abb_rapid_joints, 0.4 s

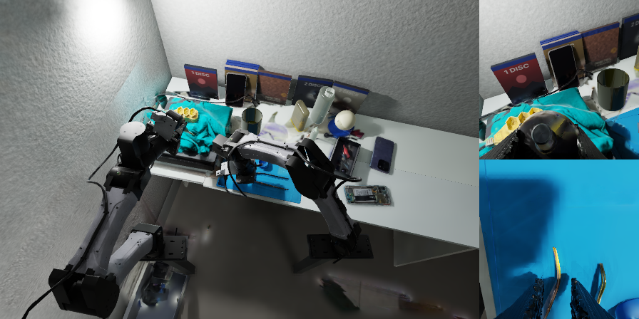R joints 53 129 99 -71 7 -33, 245 -14 21, -2 -22 -98, 100 -7 0, 22. L joints -10 50 44 -11 16 18, 311 204 290, 85 -44 -28, -51 -84 -22, 31. Camera -160 31 946, 47 -1 -88, -1 -100 0
T_ROB_R: MoveAbsJ [53.3,128.9,99.1,-70.6,7.1,-32.9], vmax, fine, tool0;
T_ROB_R: g_MoveTo 21.6;
T_ROB_L: MoveAbsJ [-10.2,49.6,43.7,-10.8,16.0,17.6], vmax, fine, tool0;
T_ROB_L: g_MoveTo 31.1;

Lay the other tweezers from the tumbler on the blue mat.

T_ROB_R: MoveAbsJ [52.0,124.6,99.6,-71.2,6.6,-31.9], vmax, fine, tool0;
T_ROB_R: g_MoveTo 28.4;
T_ROB_L: g_MoveTo 28.2;
